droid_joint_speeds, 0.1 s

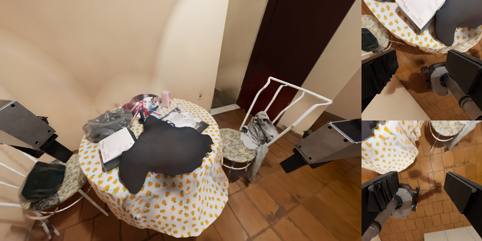R joints 90 31 -14 -110 110 102 66, 563 -328 205, 21 4 -98, 17 -99 -1, 72. L joints -90 31 -1 -119 -121 111 -80, 568 332 245, 20 -4 -98, -18 -98 1, 72. Base. Head 0 37. Camera 366 0 503, 80 0 -60, 0 -100 0

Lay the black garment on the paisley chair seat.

[0.00, 0.00, 0.00, 0.00, 0.00, 0.00, 0.00, 0.00, 0.00, 0.00, 0.00, 0.00, 0.00, 0.00, 0.00, 0.00, 0.047, 0.010, 0.01, 0.00, 0.00]
